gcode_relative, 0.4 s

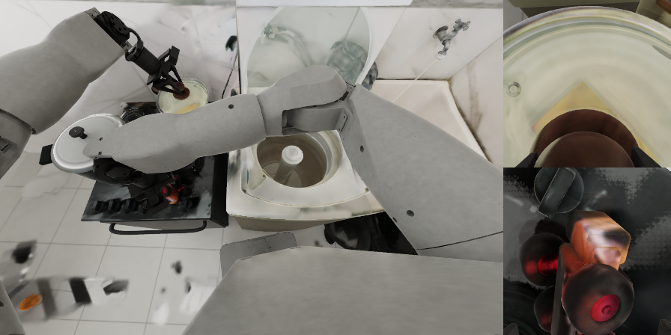R 384 298 48, 2 0 -100, -38 92 -1, 68. L 731 211 133, -3 -50 -86, -98 18 -7, 46. Base. Head -12 66. Camera 173 45 555, 41 -8 -91, -18 -98 1

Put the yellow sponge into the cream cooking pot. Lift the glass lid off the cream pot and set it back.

T1 G91 G1 X-1.4 Y-0.6 Z-22.3 A0.0 B0.3 C-0.2 S67.7
T2 G91 G1 X-1.4 Y4.8 Z-3.1 A0.6 B2.5 C0.0 S35.7
